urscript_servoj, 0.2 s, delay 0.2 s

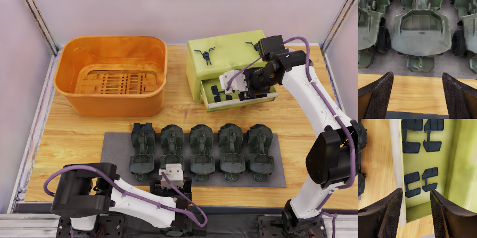R joints 14 98 92 -58 -21 -88, 394 -183 194, 30 43 -85, 89 19 41, 36. L joints -94 100 50 -53 -65 -104, 124 60 62, 91 4 -41, 4 -100 -1, 66. Camera -183 21 969, 51 2 -86, 1 -100 -1
servoj([0.2403, 1.7108, 1.6084, -1.0194, -0.3692, -1.5352]) # right
rq_move(146) # right
servoj([-1.6333, 1.7428, 0.8793, -0.9255, -1.1432, -1.8067]) # left
rq_move(56) # left

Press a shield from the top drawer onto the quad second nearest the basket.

servoj([0.2839, 1.9029, 1.9148, -1.2530, -0.3600, -1.4862]) # right
rq_move(37) # right
rq_move(53) # left
